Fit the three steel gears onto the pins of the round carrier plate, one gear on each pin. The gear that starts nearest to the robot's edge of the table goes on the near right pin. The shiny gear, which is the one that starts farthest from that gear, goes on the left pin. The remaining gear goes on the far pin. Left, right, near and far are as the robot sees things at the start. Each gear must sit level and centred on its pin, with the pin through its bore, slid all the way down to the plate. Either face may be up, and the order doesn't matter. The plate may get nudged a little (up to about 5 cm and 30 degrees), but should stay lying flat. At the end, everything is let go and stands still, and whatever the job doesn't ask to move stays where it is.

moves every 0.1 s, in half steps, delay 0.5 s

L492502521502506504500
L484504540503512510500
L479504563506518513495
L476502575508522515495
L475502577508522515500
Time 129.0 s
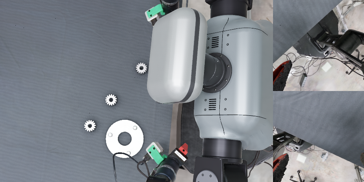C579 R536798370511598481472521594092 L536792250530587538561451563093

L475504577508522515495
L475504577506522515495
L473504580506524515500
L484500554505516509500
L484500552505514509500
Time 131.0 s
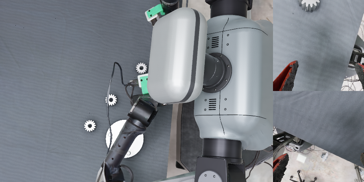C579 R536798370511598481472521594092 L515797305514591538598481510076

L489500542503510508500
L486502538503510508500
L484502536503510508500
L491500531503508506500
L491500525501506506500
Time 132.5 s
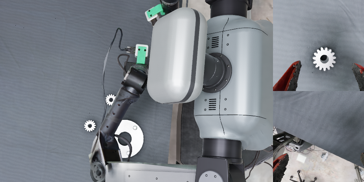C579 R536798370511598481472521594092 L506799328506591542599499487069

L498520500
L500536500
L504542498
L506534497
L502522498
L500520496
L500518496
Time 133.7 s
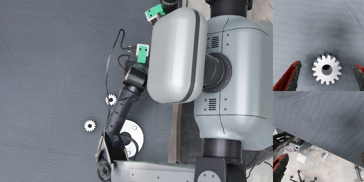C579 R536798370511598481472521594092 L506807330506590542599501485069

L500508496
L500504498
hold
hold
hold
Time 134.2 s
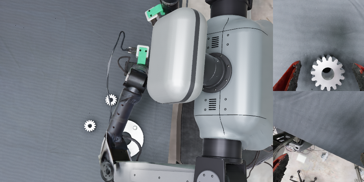C579 R536798370511598481472521594092 L507810330506590542599500485069

L500502498500500500460
L500502498500500500460
L500500498500500500460
L500500500500500500460
L500500500500500500460
L500500500500500500460
L500476500
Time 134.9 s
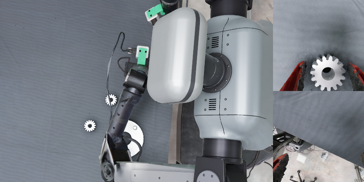C579 R536798370511598481472521594092 L507810330506590542599500485042

L500454498
L498426480
L492410465
L492436445
L486466433
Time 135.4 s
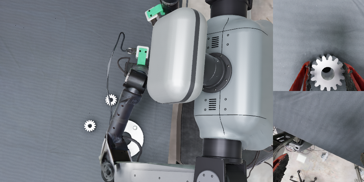C579 R536798370511598481472521594092 L507810329506591542599499486042

L488488427
L489492425
L487492425
L490492427
L492492426
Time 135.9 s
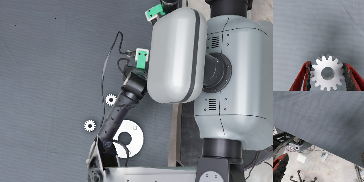C579 R536798370511598481472521594092 L505796319506591542599500485042

L489492425
L489494425
L489494425
L489492425
L490492427
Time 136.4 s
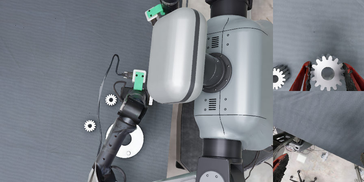C579 R536798370511598481472521594092 L503795302506591542599500485042

L487492425
L489492423
L489494425
L489494425
L490492431
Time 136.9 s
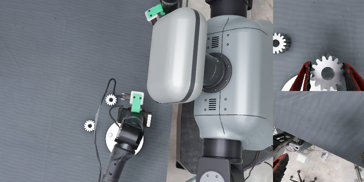C579 R536798370511598481472521594092 L501795284506591542599500485042

L491492439
L493494453
L498504486
L501510512
L505512526
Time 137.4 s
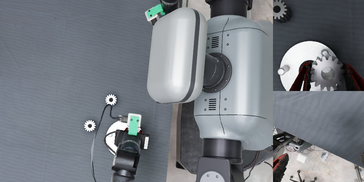C579 R536798370511598481472521594092 L499794266507591542599500484042

L507512523
L506510519
L504508518
L504506518
L504508516
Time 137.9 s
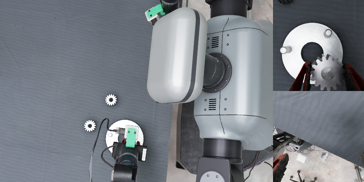C579 R536798370511598481472521594092 L498796261505591541599500486042

L504506516
L503502512
L501498508
L499498506
L498498504
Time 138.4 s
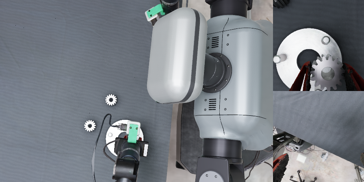C579 R536798370511598481472521594092 L499799264506591541599500486042

L500496504
L501496506
L500498504
L500498504
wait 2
L501500506
L503500512
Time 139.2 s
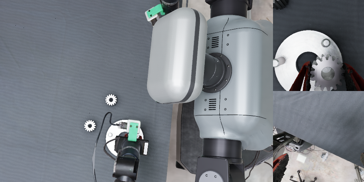C579 R536798370511598481472521594092 L499799265506591541599500486042

L504502516
L506504515
L506504515
L506504513
L504506514
L506506513
L506506513
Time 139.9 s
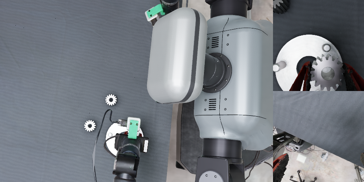C579 R536798370511598481472521594092 L499799268506591542599500486042

L504506514
L503506512
L505506509
L503508510
L503508508
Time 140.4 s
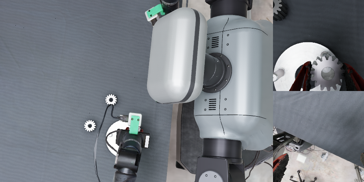C579 R536798370511598481472521594092 L500800271506591542599500486042

L502512504
L502516500
L502512498
L498512498
L494512499
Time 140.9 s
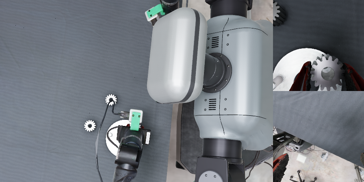C579 R536798370511598481472521594092 L501800274506591542599500485042

L492512497
L498514496
L500516498
L502518498
L502518498
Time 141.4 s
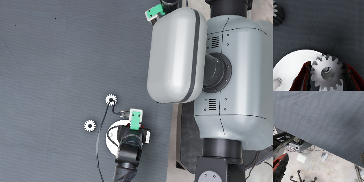C579 R536798370511598481472521594092 L500803274506591542599500486042

L502518500
L502518500
L504518502
L504518500
L504512500
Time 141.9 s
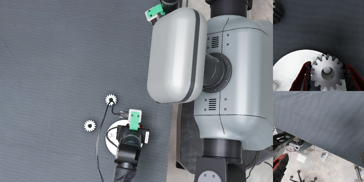C579 R536798370511598481472521594092 L500806274506591542599500486042

L502506500
L502506498
L502506498
L502506498
L502506500
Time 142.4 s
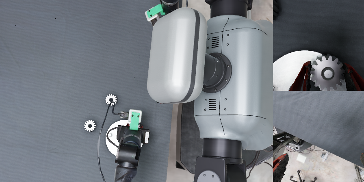C579 R536798370511598481472521594092 L500808274506591542599500486042

L502506500
L502506498
L502506498500500498524
L502506498500500498524
L502506498498500498520
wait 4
L498476496
L497452494
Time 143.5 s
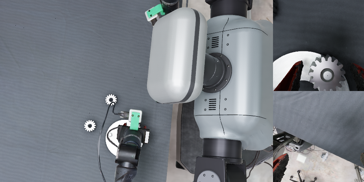C579 R536798370511598481472521594092 L501809275506590542599500485064

L468442500
L440448501
L418472501
L414492502
L418502503
L422502505
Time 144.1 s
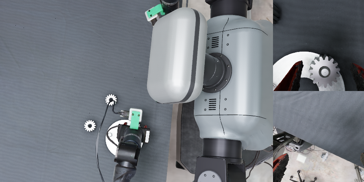C579 R536798370511598481472521594092 L500803275509590542599498484064

L421500509
L426500508
L451500508
L460500507
L464500506
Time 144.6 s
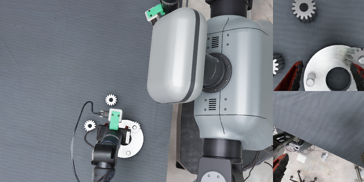C579 R536798370511598481472521594092 L481800274507591541599499485064

L462500504
L470498505
L477498507
L481498506
L482498504
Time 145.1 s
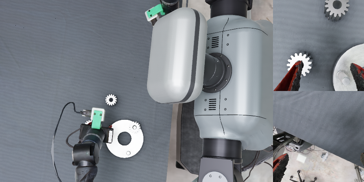C579 R536798370511598481472521594092 L469801275507591541599499485064

L484498504
L484498504
L483498506
L489498505
L494498505
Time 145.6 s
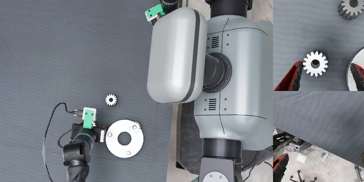C579 R536798370511598481472521594092 L463801275507591541599499485064

L498498504
L498498504
L498498504
L498498504
L500498502
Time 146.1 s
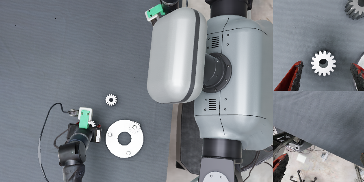C579 R536798370511598481472521594092 L460801275507591541599499486064

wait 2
L498514502
L496528502
L496534502
L504530504
L502522502
L502518500
L502520500
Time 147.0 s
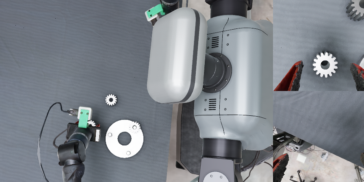C579 R536798370511598481472521594092 L459803276506591542599500485064

L502520500
L502518500
L502518500
L502512500
L504508500
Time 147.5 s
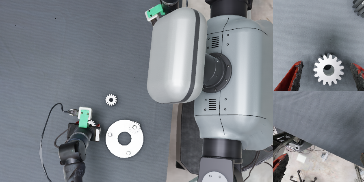C579 R536798370511598481472521594092 L459808276506591542599500486064

hold
hold
hold
L502502500500500500460
L500502500500500500460
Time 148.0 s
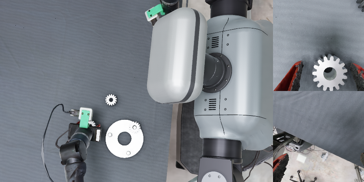C579 R536798370511598481472521594092 L459810276506591542599500486064

L500500500500500500460
L500500500500500500460
L500500500500500500460
L500500498500500500460
L500476500
L500452498
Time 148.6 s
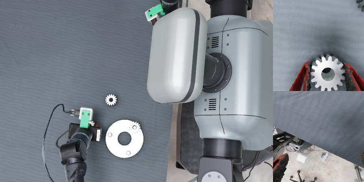C579 R536798370511598481472521594092 L459811276506591542599500485042

L514424482
L522408463
L533436440
L539468433
L543486433
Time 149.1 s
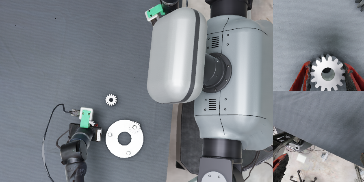C579 R536798370511598481472521594092 L461808277508591541599498485042

L545490434
L545492434
L547492436
L547492434
L545492434
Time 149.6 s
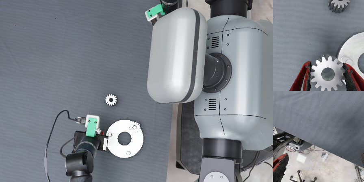C579 R536798370511598481472521594092 L469796266507591542599499484042

L545492434
L547492436
L547494438
L542494445
L529494458
